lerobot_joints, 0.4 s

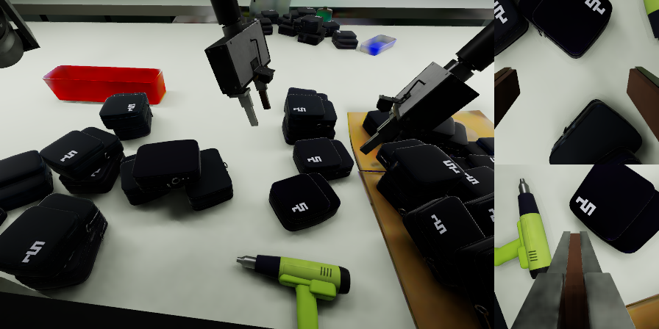R joints 15 61 7 -90 120 81 -3, 495 -190 297, -8 46 -88, 91 -33 -26, 0. L joints -33 92 26 -53 30 -81 -117, 575 29 307, -11 -33 -94, -94 34 -1, 61. Torso joints 474. Base. Head 6 47. Camera 132 8 612, 68 8 -73, 11 -99 0
{"right_j1.pos": 14.9, "right_j2.pos": 60.8, "right_j3.pos": 7.0, "right_j4.pos": -89.7, "right_j5.pos": 119.9, "right_j6.pos": 81.5, "right_j7.pos": -2.8, "right_grip.pos": 0, "left_j1.pos": -32.7, "left_j2.pos": 92.4, "left_j3.pos": 26.2, "left_j4.pos": -53.1, "left_j5.pos": 30.1, "left_j6.pos": -80.9, "left_j7.pos": -116.6, "left_grip.pos": 83, "t1.pos": 473.9, "forward.pos": 0.0, "left.pos": 0.0, "turn_left.pos": 0.0, "pan.pos": 6.0, "tilt.pos": 47.0}

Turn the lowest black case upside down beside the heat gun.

{"right_j1.pos": 14.9, "right_j2.pos": 60.8, "right_j3.pos": 7.0, "right_j4.pos": -89.7, "right_j5.pos": 119.9, "right_j6.pos": 81.5, "right_j7.pos": -2.8, "right_grip.pos": 0, "left_j1.pos": -32.7, "left_j2.pos": 92.4, "left_j3.pos": 26.2, "left_j4.pos": -53.1, "left_j5.pos": 30.1, "left_j6.pos": -80.9, "left_j7.pos": -116.6, "left_grip.pos": 82, "t1.pos": 473.9, "forward.pos": -6.6, "left.pos": -1.3, "turn_left.pos": -2.2, "pan.pos": 6.0, "tilt.pos": 47.0}
